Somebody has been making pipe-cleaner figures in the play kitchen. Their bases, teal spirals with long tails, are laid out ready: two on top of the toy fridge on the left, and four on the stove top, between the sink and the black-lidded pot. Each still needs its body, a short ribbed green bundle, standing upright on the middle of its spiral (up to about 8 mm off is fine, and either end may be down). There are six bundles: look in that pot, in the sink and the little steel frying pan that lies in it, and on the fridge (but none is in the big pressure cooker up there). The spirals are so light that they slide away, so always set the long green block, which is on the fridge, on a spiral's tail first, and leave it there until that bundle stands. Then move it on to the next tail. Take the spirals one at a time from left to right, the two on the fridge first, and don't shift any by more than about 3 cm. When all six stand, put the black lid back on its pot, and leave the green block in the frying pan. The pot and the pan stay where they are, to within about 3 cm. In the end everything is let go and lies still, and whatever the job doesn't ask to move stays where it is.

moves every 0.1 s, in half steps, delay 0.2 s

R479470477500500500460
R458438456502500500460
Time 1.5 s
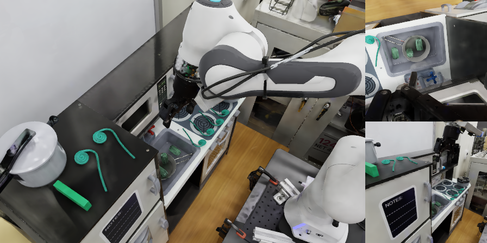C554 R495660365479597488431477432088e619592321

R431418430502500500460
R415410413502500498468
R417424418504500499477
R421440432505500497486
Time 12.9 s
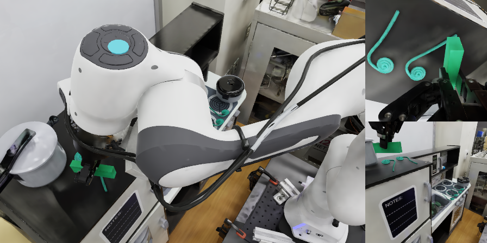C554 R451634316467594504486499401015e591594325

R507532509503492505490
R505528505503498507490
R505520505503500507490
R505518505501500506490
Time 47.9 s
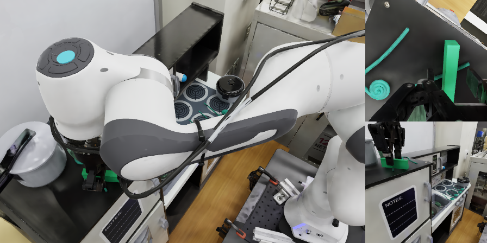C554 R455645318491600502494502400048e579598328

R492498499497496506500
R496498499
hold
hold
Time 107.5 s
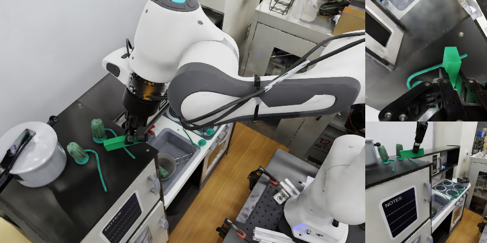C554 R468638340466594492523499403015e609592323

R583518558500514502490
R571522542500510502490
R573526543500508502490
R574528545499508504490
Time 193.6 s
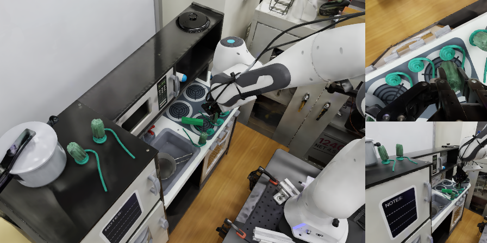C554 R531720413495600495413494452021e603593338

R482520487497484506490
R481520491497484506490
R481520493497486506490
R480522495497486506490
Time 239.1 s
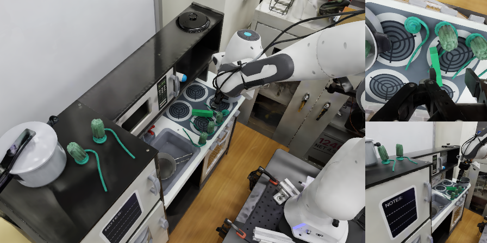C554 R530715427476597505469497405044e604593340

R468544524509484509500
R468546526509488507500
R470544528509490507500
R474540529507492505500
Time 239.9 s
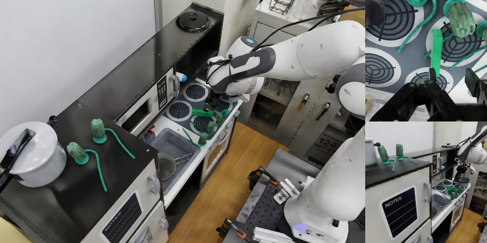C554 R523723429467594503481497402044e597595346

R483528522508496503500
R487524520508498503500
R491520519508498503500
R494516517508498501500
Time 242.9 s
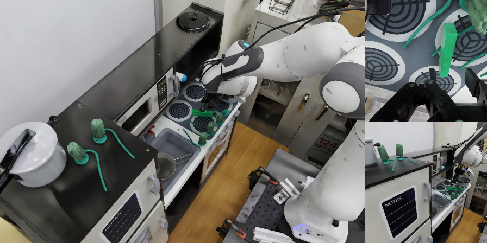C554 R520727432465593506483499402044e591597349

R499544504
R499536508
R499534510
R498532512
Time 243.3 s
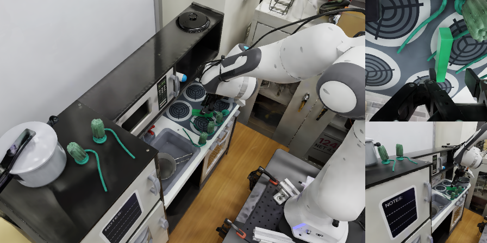C554 R521731431464593504483498402044e590597350

R498532512
R498534514
R498532514
R498526514
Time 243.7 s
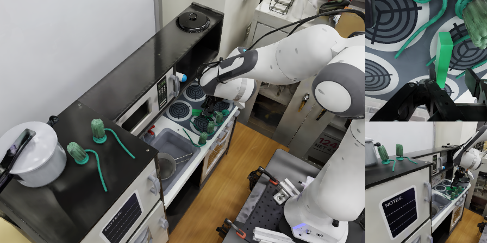C554 R521733430464593504483498402044e588598351

R498520516
R497516518
R497514518
R497514518
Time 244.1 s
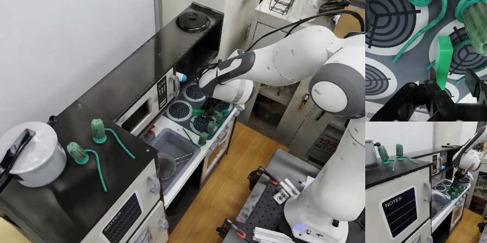C554 R521735430465593504483498401044e587599352

R498512516
R496510512
R497506508
R497502504
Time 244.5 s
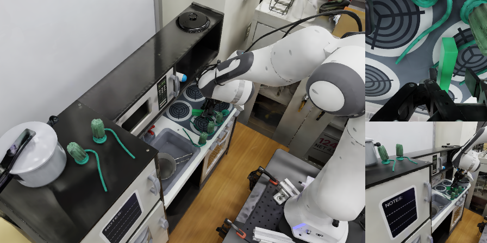C554 R521736432465594506482500402044e586599353

hold
R500496500
R500496498
R500496498
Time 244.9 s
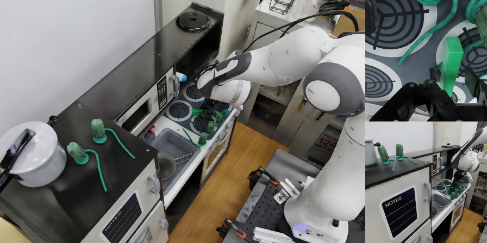C554 R520737432465594506482500402044e585600354

R503496496
R503496496
R503498496
R503498496
R503498496
R503498496
R503498496
R503498496
R503498496
R503498496
R503498496
R503498496
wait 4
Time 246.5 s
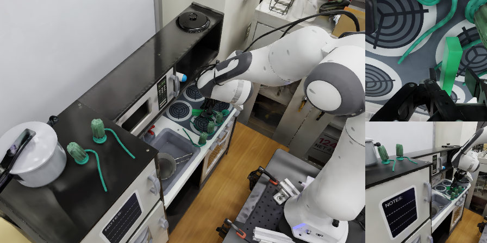C554 R520737432465594506482500402044e586600353

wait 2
R500500500500502500460
R500500500500502500460
R500500500500502500460
R498500502500502500468
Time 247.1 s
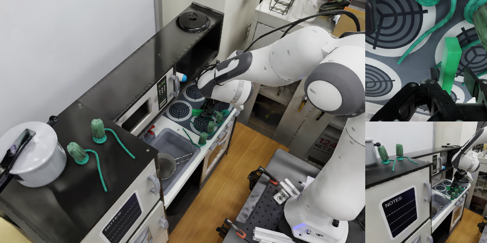C554 R520737432465594506482500402032e586600353

R498500502500502500478
R498500502500502500485
R498500502500502500486
R498500502500502500486
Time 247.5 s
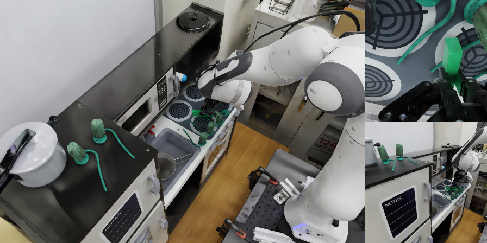C554 R521737432465594506482500402015e586600353

hold
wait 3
R498482502
R498464500
R520444517
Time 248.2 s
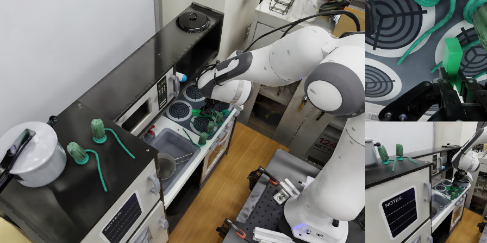C554 R520736432465594506481500402015e587599353

R542430532500502500490
R548454543
R544482545
R533508541
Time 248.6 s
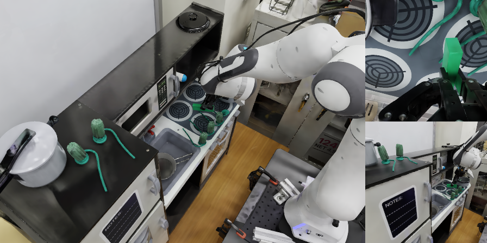C554 R523728437465593510479502402015e590598351

R518520533496496497490
R507530523497494495490
R500536514496492497490
R497538510496492497490
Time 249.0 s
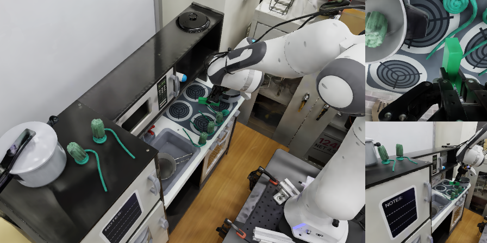C554 R528728441465593510476501403015e591598352

R497534510498492500490
R494532511498492500490
R494530511498494500490
R494530513500494500490
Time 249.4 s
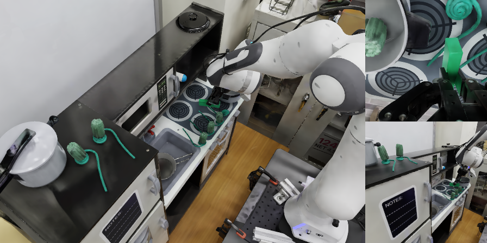C554 R528732441465593508476500403015e589599354

R494528513500494500490
R494524513500494500490
R496518514502494498490
R496514514502494498490
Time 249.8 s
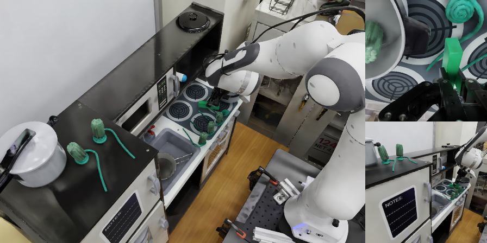C554 R528734441465593508477499403015e588600355

R496512514502494500490
R496510514502494500490
R496510514502494500490
R496510512
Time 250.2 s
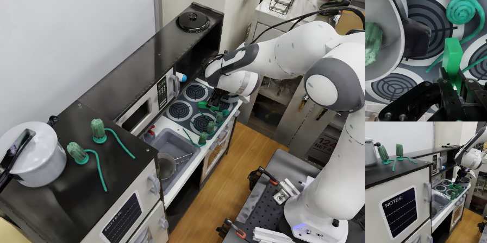C554 R528735441465593508477499403015e587600356

R497508510
R497506504
hold
hold
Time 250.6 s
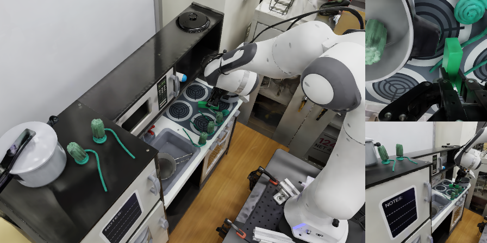C554 R528736443465593508479500402015e586601357

R500496498
R500496498
R500496498
R500496498
R500496498
R500496498
R501498496
R503498496
R503498496
R503498496
R501498496
R501498496
R501498496
R501498496
R501498496
R503500496
R503500496
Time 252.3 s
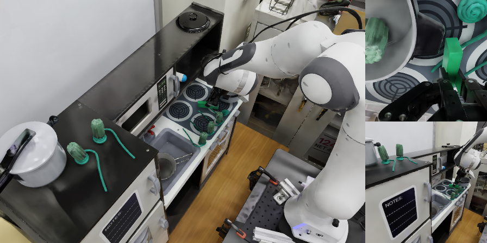C554 R527736443465593507479500402015e586601357

R503500496
R503500496
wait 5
R500500500500500498517
R500500500500500498517
R500500500500500498517
R500502500500500498509
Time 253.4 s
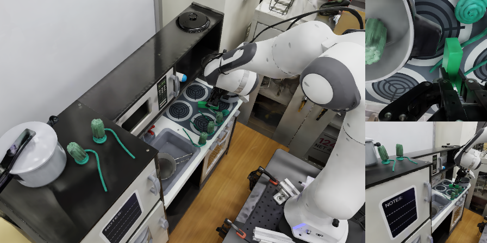C554 R528736443465593507479500402022e586601357

hold
hold
hold
hold
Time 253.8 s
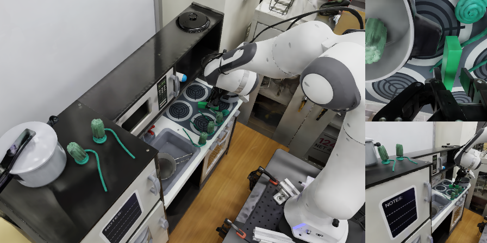C554 R528736443465593507480500402032e587601357

hold
hold
hold
R500492502
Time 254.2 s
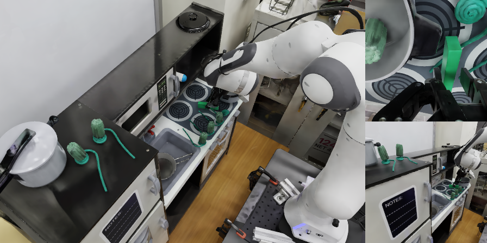C554 R528736443465594507479500402032e586601357

R500480502
R500462502
R498448500
R522418501498486502512
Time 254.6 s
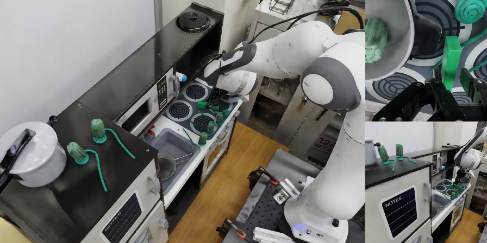C554 R528735443467594508479501402032e588600356

R546396502498472500512
R564400519498464498510
R570412536500462500500
R563434543500464500500
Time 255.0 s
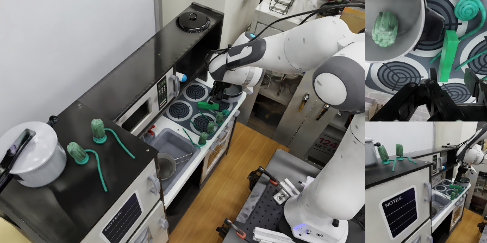C554 R532723443468595503489500401044e593597353

R556466558502464498500
R545488567503464496500
R537502570503466496500
R525510564501470496500
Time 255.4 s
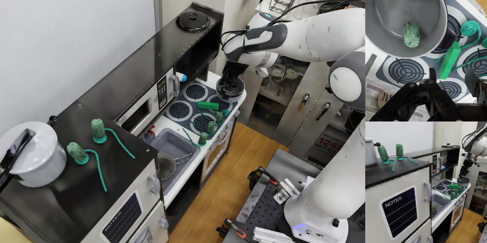C554 R543714449468595498505500400044e598596352

R516522559500474498500
R509528550500476498500
R504530543500476498500
R501528538500480500500
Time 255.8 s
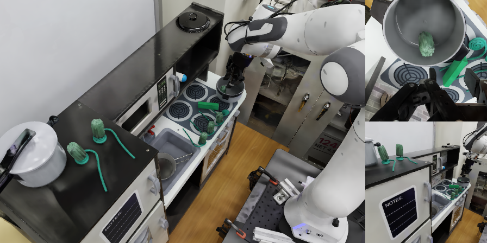C554 R548716455470595495516500401044e596598356

R499524536500482500500
R499520534500482500500
R497518534502484502500
R499518532502484502500
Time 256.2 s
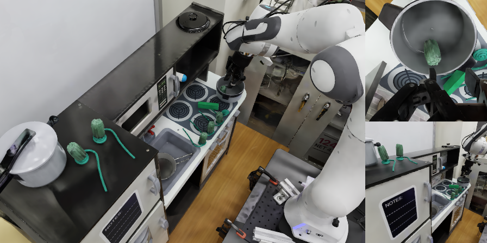C554 R549719457473596493523499403044e594600360

R498516528502486502500
R495512523500490502500
R491508521499492504500
R491504519499492504500
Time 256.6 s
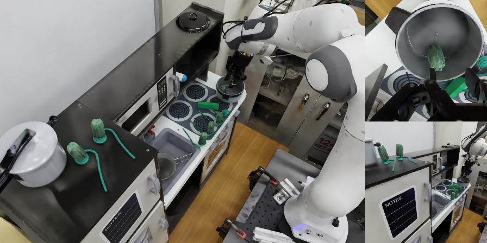C554 R550721459474596492527499404044e593601362

R491504519499492504500
R492504517501494504500
R492506517
R490506511
